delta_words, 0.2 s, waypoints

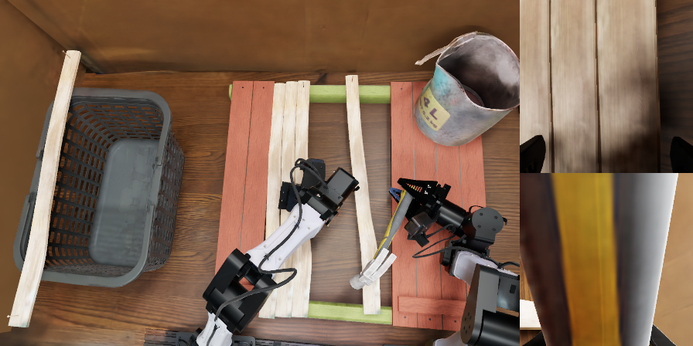R 193 959 218, -83 0 57, 29 -86 42, 35. L -37 1071 239, -32 84 44, 92 38 -4, 79. Camera 1128, -12 96 26, 99 13 0

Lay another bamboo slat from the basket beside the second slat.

R down 1 tipaway 0 close 35 L right 7 up 5 away 3 tipaway 1 cw 1 tipright 1 close 1
